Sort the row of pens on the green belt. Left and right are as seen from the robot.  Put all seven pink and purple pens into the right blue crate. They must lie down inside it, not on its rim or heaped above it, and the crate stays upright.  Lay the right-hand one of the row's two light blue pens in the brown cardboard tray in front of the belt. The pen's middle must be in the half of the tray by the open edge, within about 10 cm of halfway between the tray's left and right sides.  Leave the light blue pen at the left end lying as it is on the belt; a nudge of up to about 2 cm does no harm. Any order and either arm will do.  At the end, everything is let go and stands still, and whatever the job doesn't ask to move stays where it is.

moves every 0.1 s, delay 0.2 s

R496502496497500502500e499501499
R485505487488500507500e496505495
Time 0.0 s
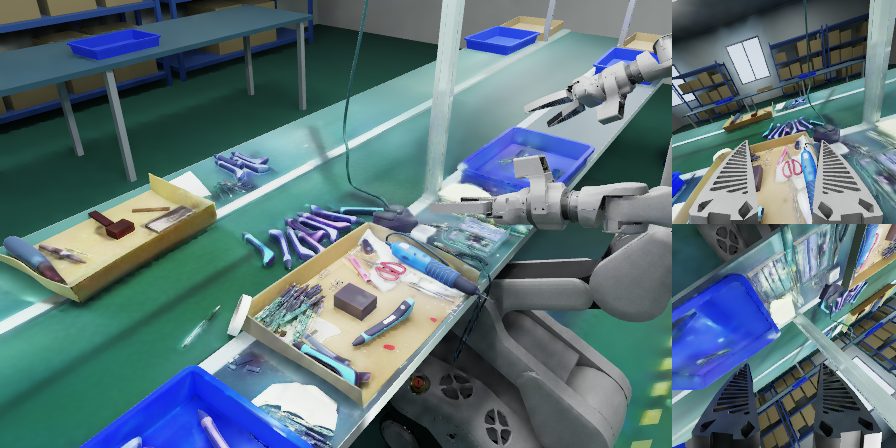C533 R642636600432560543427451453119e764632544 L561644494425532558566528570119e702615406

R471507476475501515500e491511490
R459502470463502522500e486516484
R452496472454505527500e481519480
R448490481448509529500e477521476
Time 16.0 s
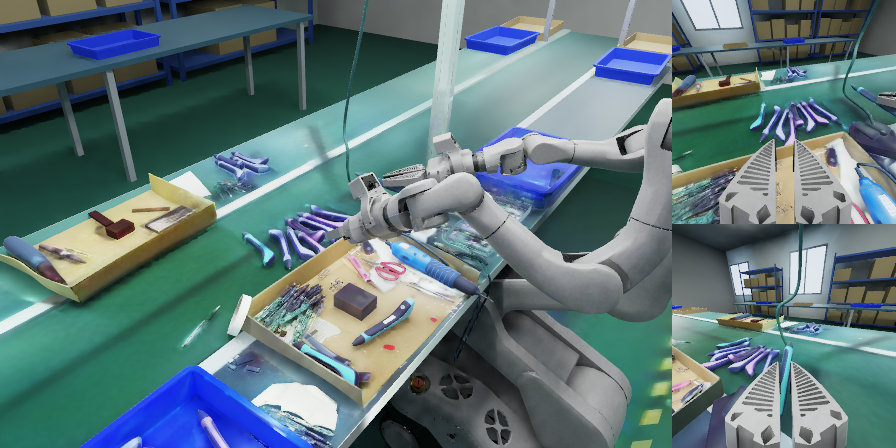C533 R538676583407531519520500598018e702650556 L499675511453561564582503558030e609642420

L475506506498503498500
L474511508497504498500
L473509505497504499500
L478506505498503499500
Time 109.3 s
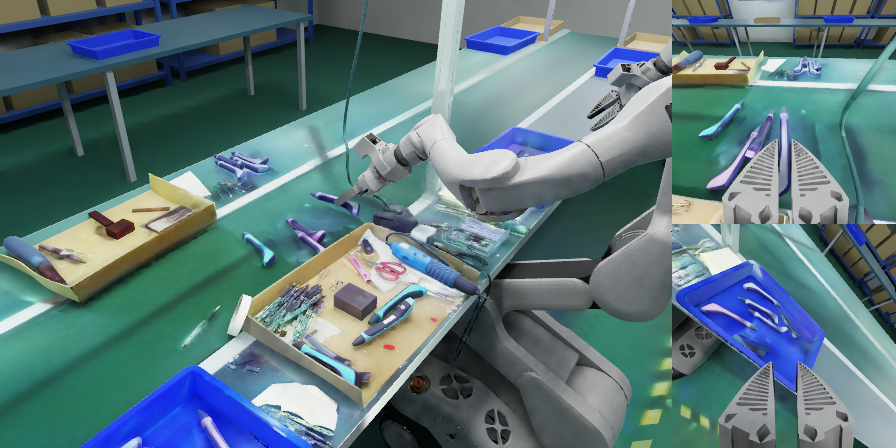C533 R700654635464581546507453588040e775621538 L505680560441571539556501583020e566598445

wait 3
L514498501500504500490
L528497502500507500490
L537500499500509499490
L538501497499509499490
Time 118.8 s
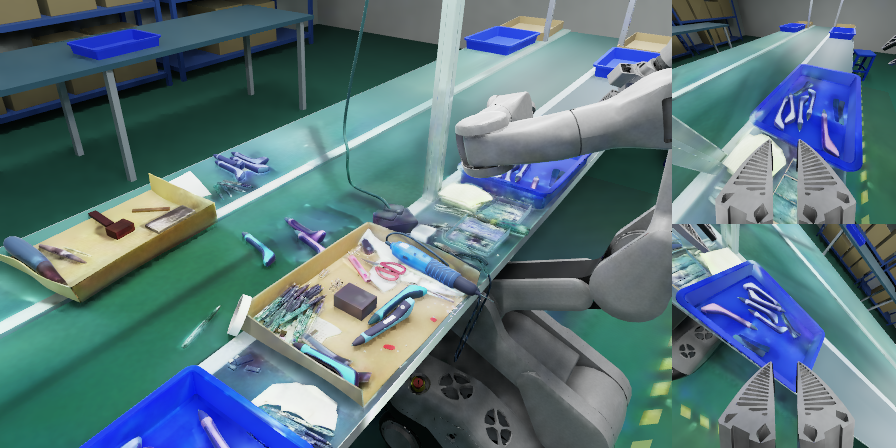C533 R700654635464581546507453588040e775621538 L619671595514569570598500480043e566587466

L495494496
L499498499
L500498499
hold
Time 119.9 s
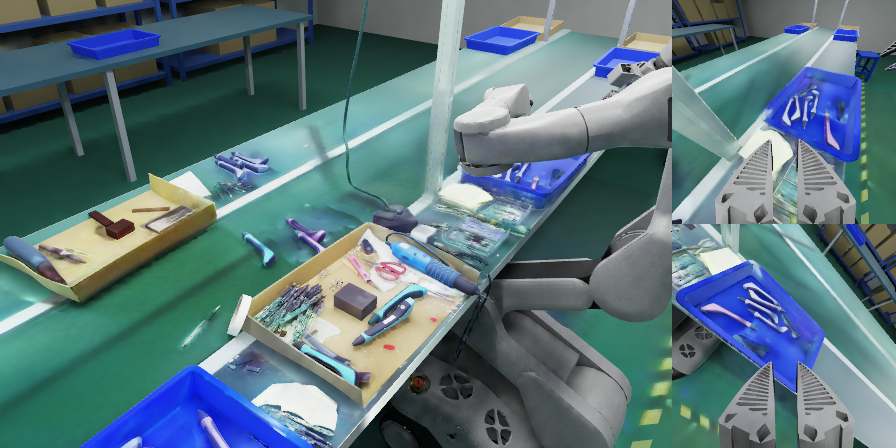C533 R700654635464581546507453588040e775621538 L607668591510569571599500487043e563582457

L336516455503467501500e500493463
L386510465503477501500e500495475
L341507428504467505500e503494465
L395503449503478503500e502496477
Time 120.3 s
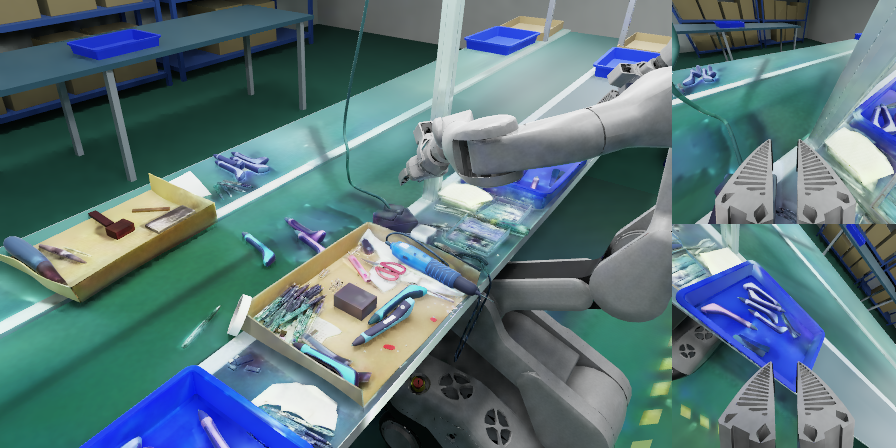C533 R700654635464581546507453588040e775621538 L548677581480568570595497531043e563580444

L376499421503475505500e504495472
L399495428503479505500e504495476
L435497450501486504500e503497485
L485498489501497501500
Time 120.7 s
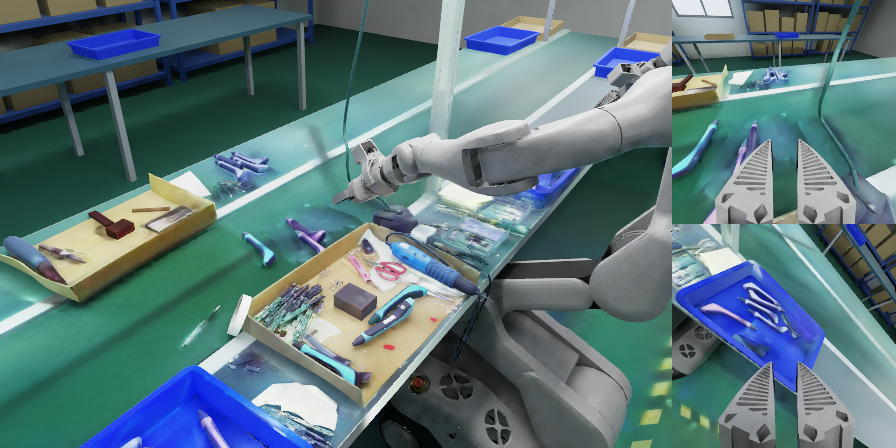C533 R700654635464581546507453588040e775621538 L500678555453563562579499561043e563579434

L498500499
L498500499
L498501499
L499501499
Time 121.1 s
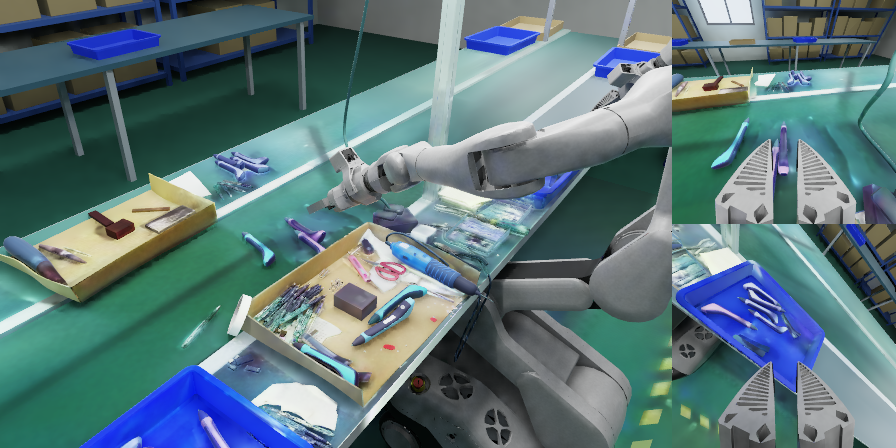C533 R700654635464581546507453588040e775621538 L490677548447562559575500566043e564578431

hold
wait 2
L495508505
L489515511
L488521516
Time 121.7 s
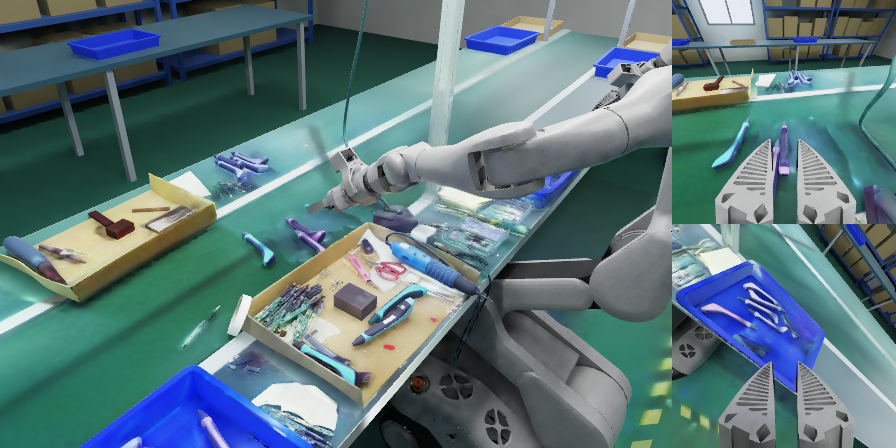C533 R700654635464581546507453588040e775621538 L489678548447561559574500567043e564578432

L489522518
L490522518
L490522518
L490521517
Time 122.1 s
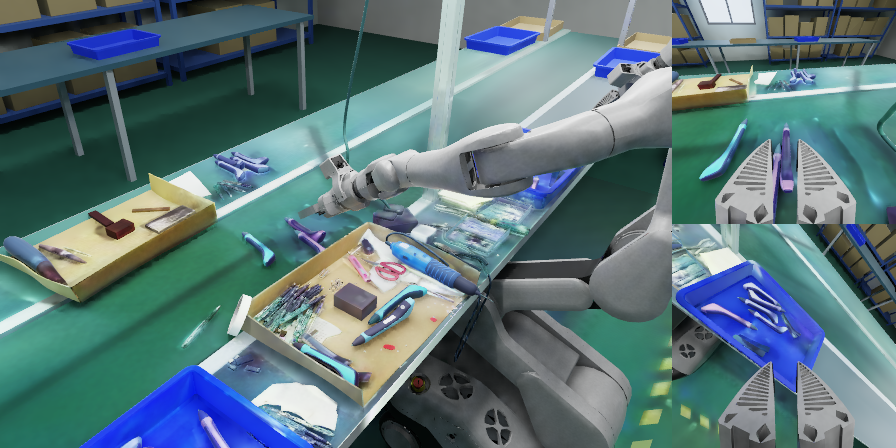C533 R700654635464581546507453588040e775621538 L483685553447561559574500567043e563583441

L491520517
L492519516
L493519515
L494516513
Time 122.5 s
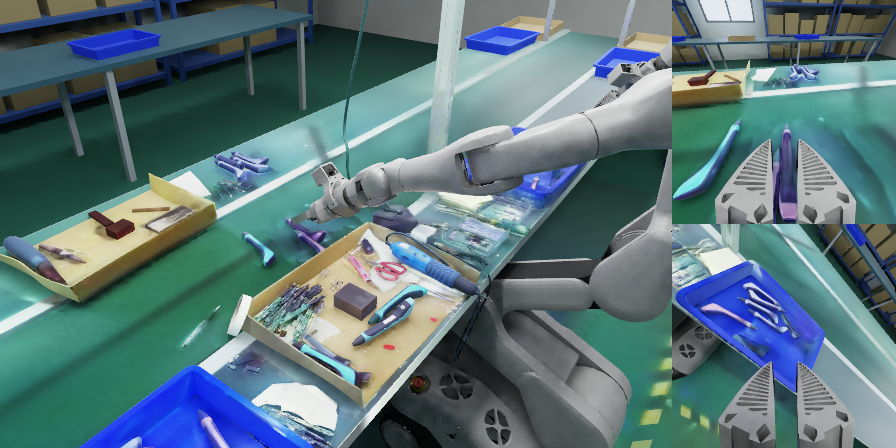C533 R700654635464581546507453588041e775621538 L478693558447561558574501567043e564588452

L495514512
L496511510
L497510509
L499506507500500500460
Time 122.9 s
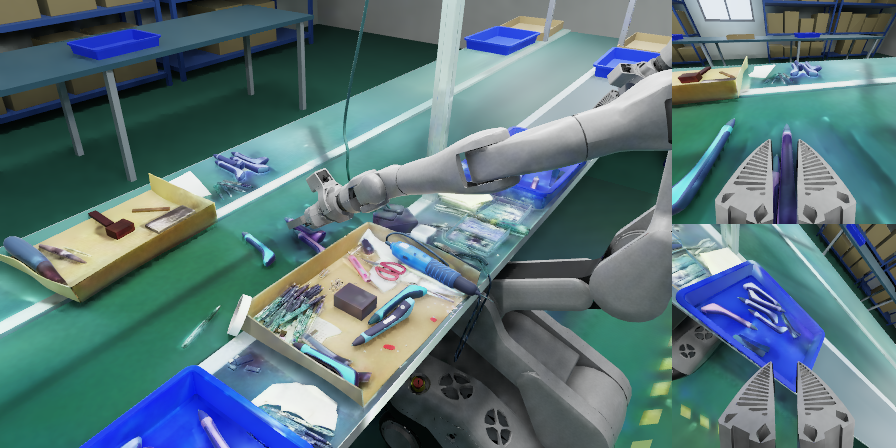C533 R700654635464581546507453588041e775621538 L475699562447561558574501567043e566593462

L502503504500500500460
L502501502500500500476
L501501501500500500483
L501501501500500500483
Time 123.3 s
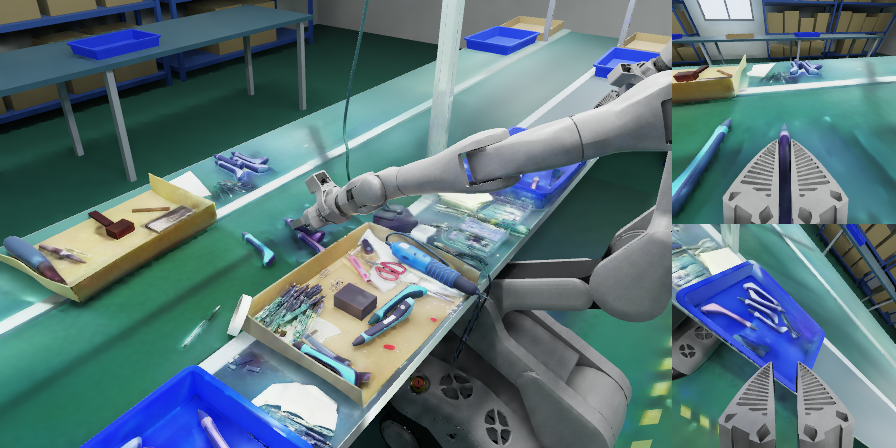C533 R700654635464581546507453588041e775621538 L474701564447561558574501567018e567594466

L501501501500500500483
L508490501
L514480500
L515471498
L514469497
L515469497
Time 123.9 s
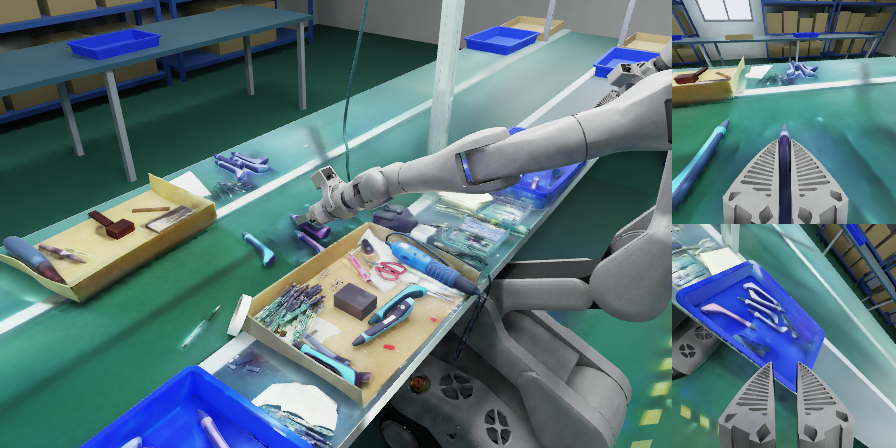C533 R700654635464581546507453588041e775621538 L479697565447562558575501567018e565591460

L516469497
L515470497
L514471498
L507482499
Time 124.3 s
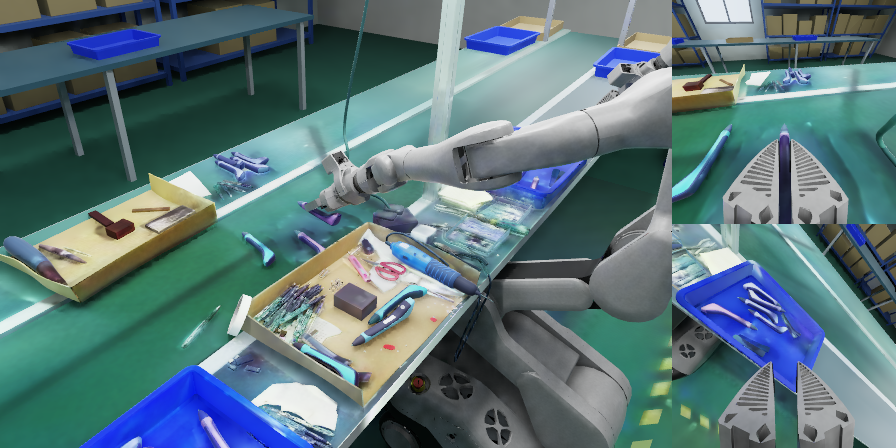C533 R700654635464581546507453588041e775621538 L486685564447562558574501567018e563585450

L501492499
L500498499
hold
hold
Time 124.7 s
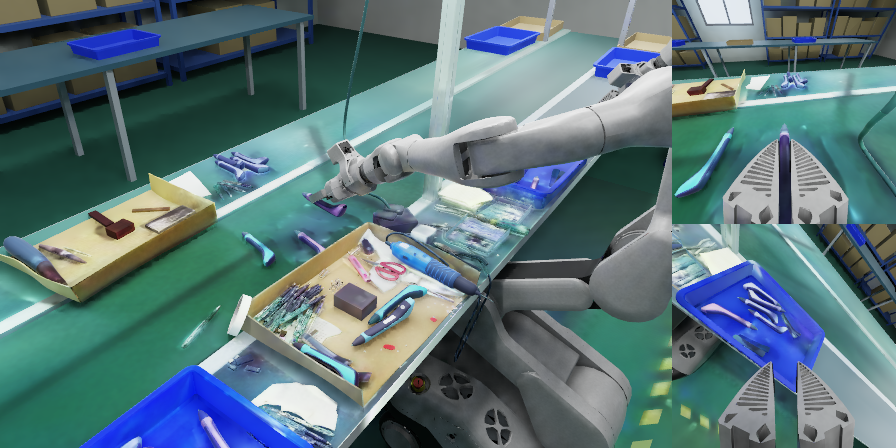C533 R700654635464581546507453588041e775621538 L488680563447561558574501567018e562581446

L514498502500503499490
L529498504500506500490
L536498504500508500490
L536498503500508500490
L535497503500508500490
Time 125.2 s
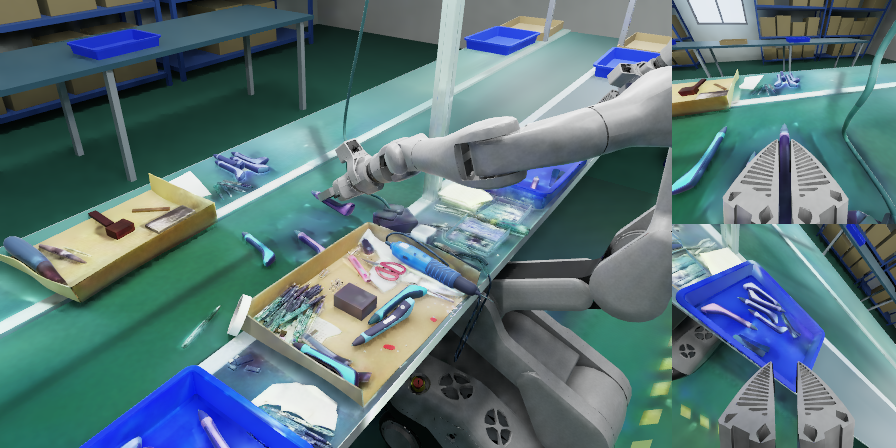C533 R700654635464581546507453588041e775621538 L496679565451562561578500562018e563580443

L524499501500505500490
L524499500499505500490
L532499501499507500490
L537498501499508500490
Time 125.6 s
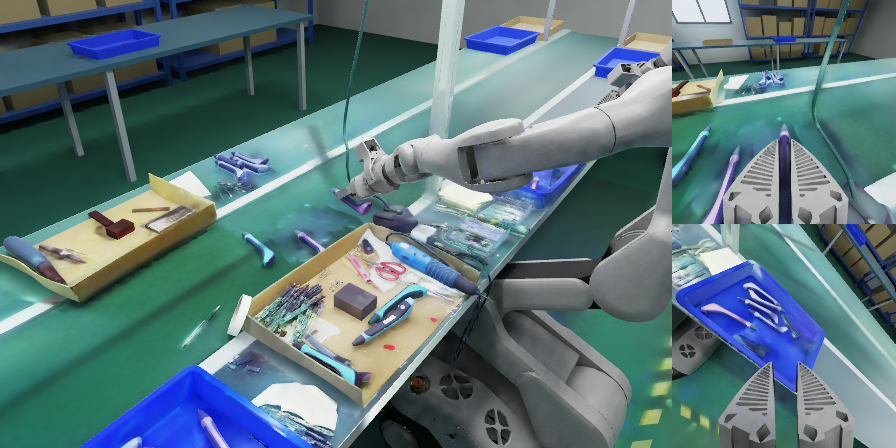C533 R700654635464581546507453588041e775621538 L509678566457562566584500555018e563580439

L525499500500506500490
L525499500500506500490
L532499501499507500490
L538499502499509500490
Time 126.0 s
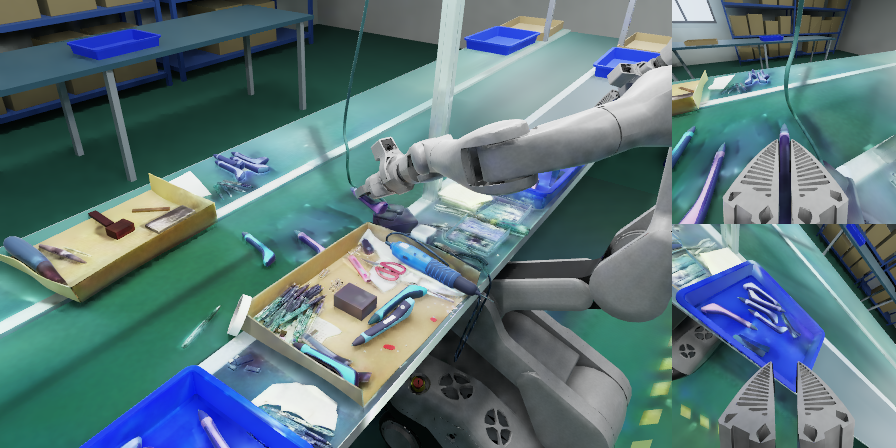C533 R700654635464581546507453588041e775621538 L521678566463562569588500547018e563579435

L526499501500506500490
L525499500500506500490
L532499502499507500490
L537500502499508499490
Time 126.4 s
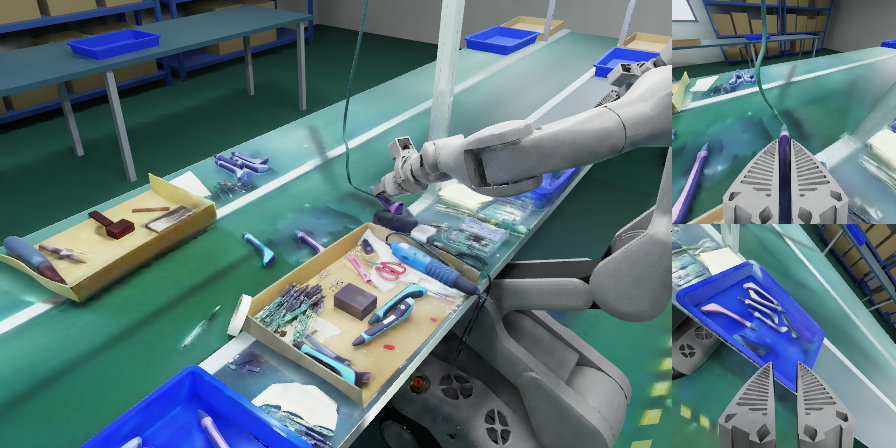C533 R700654635464581546507453588041e775621538 L533677567470563572592500538018e564578433

L526499502499506500490
L526500502499506500490
L532499504499507500490
L537499505499508500490
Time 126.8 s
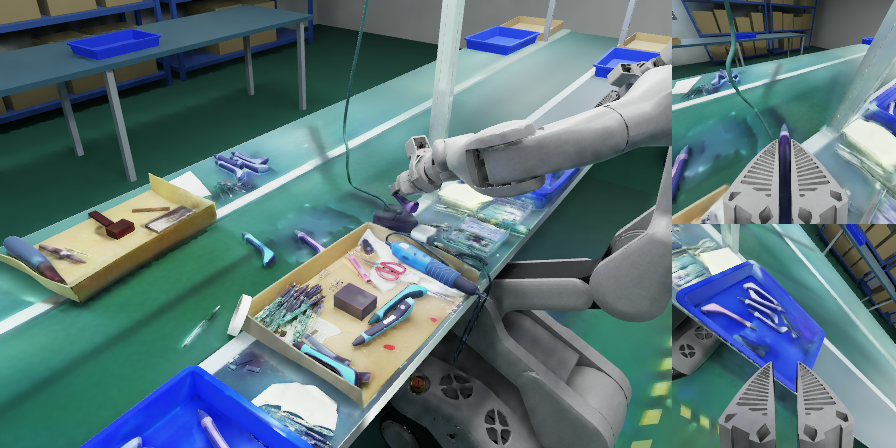C533 R700654635464581546507453588041e775621538 L545677568477564574596500529018e564577432

L527499504500506500490
L528500506500506500490
L533500508500507500490
L539500510500508500490
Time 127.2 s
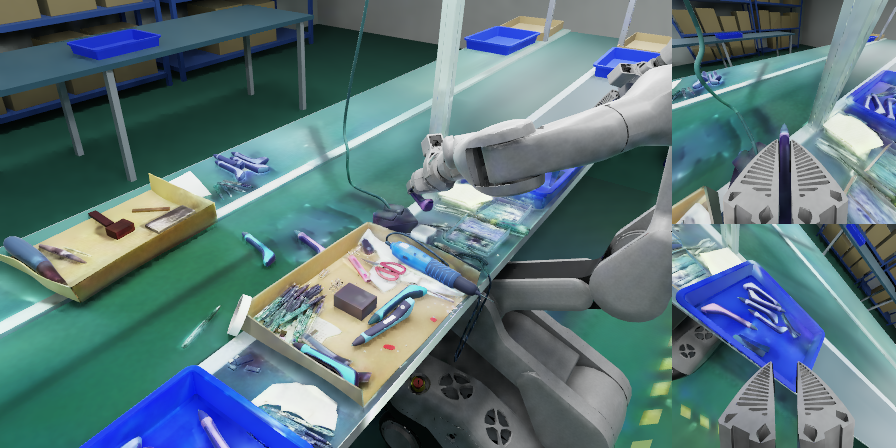C533 R700654635464581546507453588041e775621538 L557677570484564575598500521018e564577432

L528501507499505500490
L527501508499505500490
L533500511500506500490
L538500513500507500490
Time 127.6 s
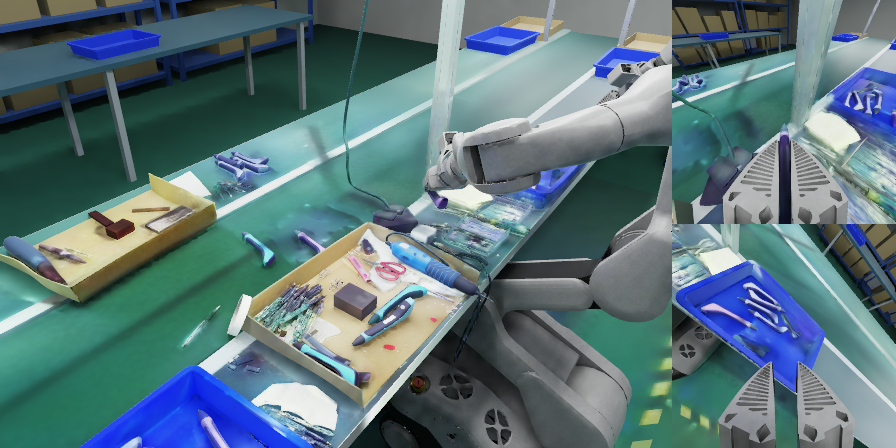C533 R700654635464581546507453588041e775621538 L569676573490565576599501513018e563578435

L528501509500505500490
L528502509500505500490
L532502512500506500490
L538501515499507500490
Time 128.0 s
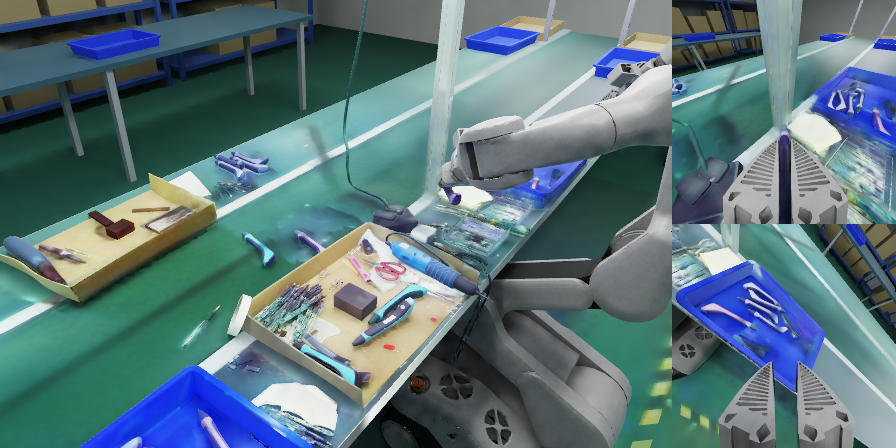C533 R700654635464581546507453588041e775621538 L581676577495564576600501506018e563579440

L527501511499505500490
L526500512500504500490
L528500516500504500490
L535501518500505500490
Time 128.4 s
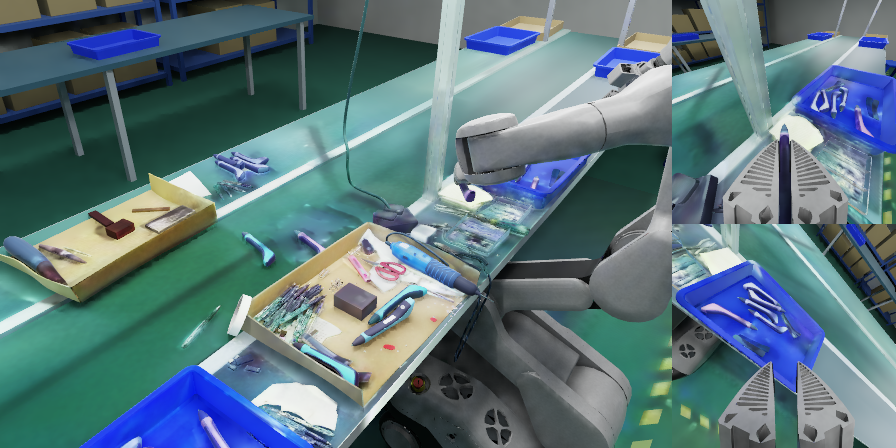C533 R700654635464581546507453588041e775621538 L593676582501565576600501498018e562580447

L525501513500504500490
L525502513500504499490
L528502517500504500490
L534501519500505500490
